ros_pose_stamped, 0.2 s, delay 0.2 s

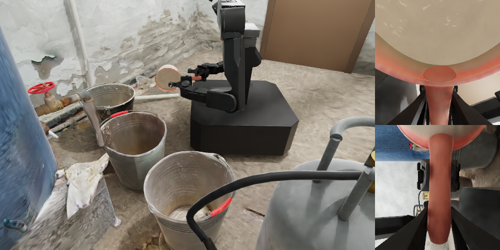R 274 -33 367, 40 91 -1, 0 -1 -100, 31. L 333 -23 365, -1 -100 0, 1 0 100, 30. Base. Camera 273 1354 956, 3 -82 -56, -100 -4 0
right_pose: {position: {x: 0.2744, y: -0.0329, z: 0.3672}, orientation: {x: -0.695, y: 0.145, z: -0.148, w: 0.689}}
right_gripper: {position: 0.0309}
left_pose: {position: {x: 0.3330, y: -0.0229, z: 0.3655}, orientation: {x: 0.708, y: -0.001, z: -0.009, w: 0.706}}
left_gripper: {position: 0.0299}
base: {forward: 0.0000, left: 0.0000, turn_left: 0.000}

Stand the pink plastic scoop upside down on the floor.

right_pose: {position: {x: 0.2768, y: -0.0328, z: 0.3675}, orientation: {x: -0.695, y: 0.142, z: -0.148, w: 0.689}}
right_gripper: {position: 0.0000}
left_pose: {position: {x: 0.3346, y: -0.0227, z: 0.3669}, orientation: {x: 0.707, y: -0.003, z: -0.007, w: 0.707}}
left_gripper: {position: 0.0600}
